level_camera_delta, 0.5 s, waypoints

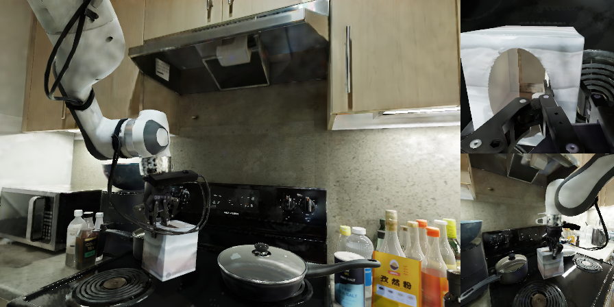R -201 184 662, 8 99 9, -67 12 -73, 29. Camera 351, 0 -7 100, 100 -2 0

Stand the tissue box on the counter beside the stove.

R417497508499494500499
